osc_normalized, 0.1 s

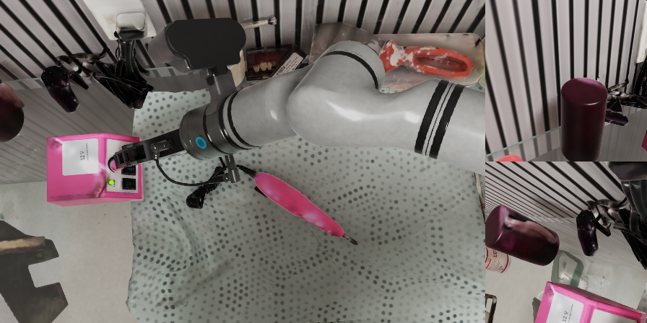R 287 171 66, -3 70 -71, 32 -67 -67, 23. L 241 409 97, 75 -34 -57, -40 -92 1, 66. Camera 149 -2 733, 20 5 -98, 1 -100 -5

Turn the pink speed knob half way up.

[0.002, 0.012, -0.008, 0.025, -0.031, 0.032, 0.26, 0.000, 0.000, 0.000, 0.000, 0.000, 0.000, -1.00]
